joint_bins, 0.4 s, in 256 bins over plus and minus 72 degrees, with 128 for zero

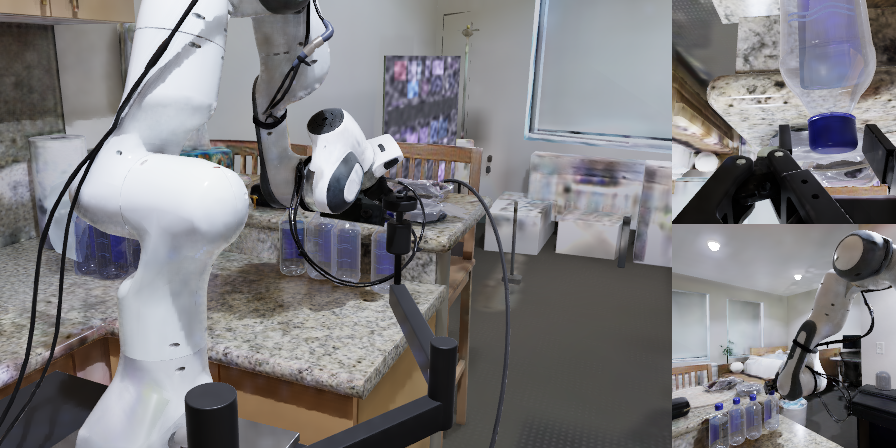R joints -9 16 0 -141 -1 208 1, 642 -100 175, 75 -11 -65, 15 99 0, 52. Camera -606 -493 500, 89 37 -26, 38 -92 0

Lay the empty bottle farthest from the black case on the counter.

127 125 128 127 127 125 129 90
